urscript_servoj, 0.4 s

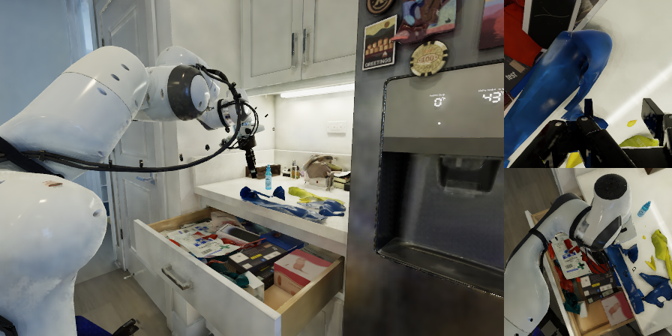R joints 7 44 0 -59 -12 112 76, 798 60 108, 18 -15 -97, 91 41 10, 51. Camera -112 -374 293, 89 43 -16, 44 -90 0
servoj([0.1230, 0.7659, 0.0069, -1.0345, -0.2037, 1.9489, 1.3291])
rq_move(106)

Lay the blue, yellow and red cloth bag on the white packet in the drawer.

servoj([0.1130, 0.8403, -0.0026, -1.0347, -0.2028, 2.0255, 1.3255])
